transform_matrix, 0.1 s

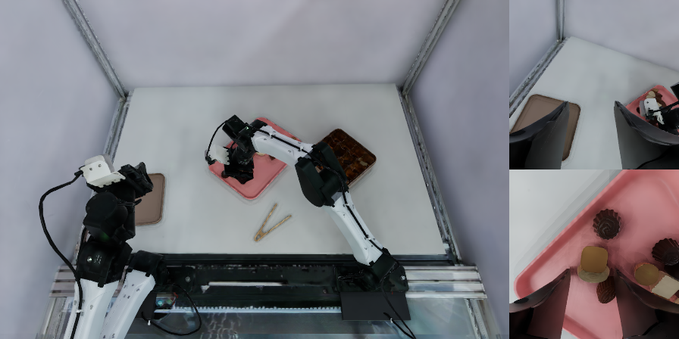R 352 77 21, -7 43 -90, 99 12 -2, 49. L 214 327 303, 97 23 -6, 23 -95 21, 53. Camera -171 -3 957, 50 3 -87, 0 -100 -3
right matrix: -0.100 0.992 -0.073 0.352 0.895 0.122 0.429 0.077 0.435 -0.023 -0.900 0.021; gripper: 0.049
left matrix: 0.004 0.234 0.972 0.214 0.217 -0.949 0.228 0.327 0.976 0.210 -0.055 0.303; gripper: 0.053

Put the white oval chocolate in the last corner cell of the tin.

right matrix: -0.102 0.992 -0.069 0.352 0.892 0.122 0.436 0.077 0.441 -0.017 -0.897 0.024; gripper: 0.045
left matrix: 0.006 0.235 0.972 0.214 0.216 -0.949 0.228 0.328 0.976 0.209 -0.056 0.303; gripper: 0.054
